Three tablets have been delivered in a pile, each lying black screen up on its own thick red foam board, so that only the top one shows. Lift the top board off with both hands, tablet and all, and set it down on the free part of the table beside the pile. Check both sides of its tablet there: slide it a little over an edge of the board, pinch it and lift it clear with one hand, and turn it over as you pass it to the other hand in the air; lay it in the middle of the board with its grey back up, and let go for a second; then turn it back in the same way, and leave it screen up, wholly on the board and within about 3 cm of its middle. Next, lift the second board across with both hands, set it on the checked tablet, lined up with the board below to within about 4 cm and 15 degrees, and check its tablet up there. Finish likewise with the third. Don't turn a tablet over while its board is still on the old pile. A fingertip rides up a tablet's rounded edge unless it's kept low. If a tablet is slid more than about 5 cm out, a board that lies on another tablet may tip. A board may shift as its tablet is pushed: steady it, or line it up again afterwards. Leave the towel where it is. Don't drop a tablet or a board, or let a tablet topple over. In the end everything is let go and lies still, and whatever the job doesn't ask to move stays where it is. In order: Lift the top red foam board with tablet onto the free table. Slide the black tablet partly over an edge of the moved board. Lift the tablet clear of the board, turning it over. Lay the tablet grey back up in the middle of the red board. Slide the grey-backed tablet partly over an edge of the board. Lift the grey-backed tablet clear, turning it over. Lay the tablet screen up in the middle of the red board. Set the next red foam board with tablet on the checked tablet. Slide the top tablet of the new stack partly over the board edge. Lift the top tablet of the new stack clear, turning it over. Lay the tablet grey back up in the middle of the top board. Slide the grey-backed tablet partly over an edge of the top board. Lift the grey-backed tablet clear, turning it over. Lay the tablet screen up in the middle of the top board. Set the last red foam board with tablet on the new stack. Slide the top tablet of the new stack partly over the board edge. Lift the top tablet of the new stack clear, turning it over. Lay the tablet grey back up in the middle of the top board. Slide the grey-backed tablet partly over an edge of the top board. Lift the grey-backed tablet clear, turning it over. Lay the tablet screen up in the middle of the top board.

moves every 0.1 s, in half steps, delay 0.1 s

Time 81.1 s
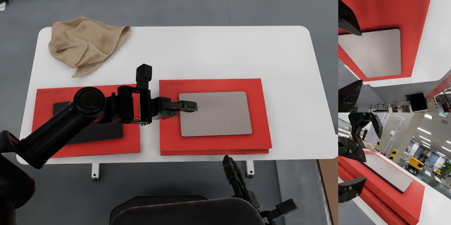C571 R552696279478526594551585489037e621632198 L527691316578561512563423489095e415636257

R497508503493508542500 L549506549545542511500
R497508505493508542500 L556510549546544513500
R499508506492506541500 L556508551546544513500
R500508510495506532500 L556508549548546512500
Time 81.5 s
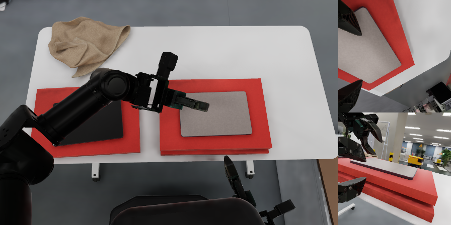C571 R551699278475524594521596481037e622631198 L537693323577564507557437447095e428630269

R501506514497504523500 L555508547548544512500
R496506517499502513500 L551518536543542511500
R496506521 L548524524539540510500
R493504524 L537532510533532509500
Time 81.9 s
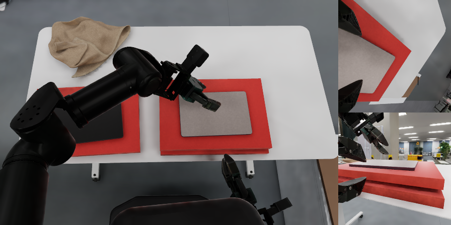C571 R550702281473524593507597477037e623631198 L550697331573568503535467412095e443623278

R493502524 L533534501528526508500
R494500520e491510496 L520528498520518506500
R497500515e492508493 L514518499513512503500
R499500506 L504506507508506500500
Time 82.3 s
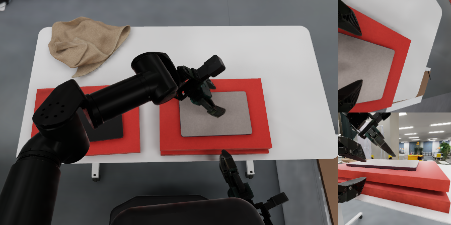C571 R549702284473523594507597478037e621632199 L555702330571571503523481405095e450622278

L499500506
L495498507
L495498507
L497498507
L498498509
L497498507
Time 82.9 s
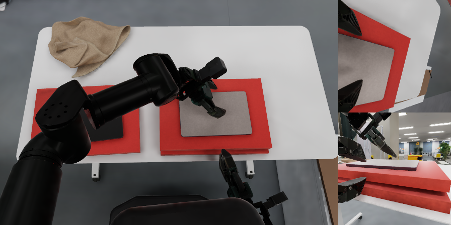C571 R549702284473523594507597478037e621633198 L556703330571571503521483404095e450622278

L497498505
hold
hold
hold
